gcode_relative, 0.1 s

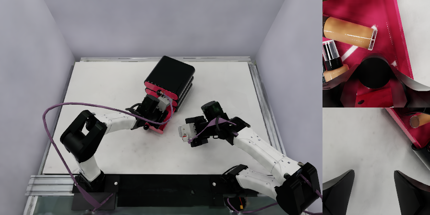R 202 -120 134, 18 64 -74, 90 20 39, 60. L 312 34 44, 48 -45 -75, -68 -73 0, 47. Camera -163 1 959, 51 2 -86, 1 -100 -2

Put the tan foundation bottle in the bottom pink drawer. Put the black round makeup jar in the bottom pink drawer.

T1 G91 G1 X0.0 Y0.0 Z0.0 A0.0 B0.0 C0.0 S60.4
T2 G91 G1 X0.0 Y0.0 Z0.0 A0.0 B0.0 C0.0 S59.6
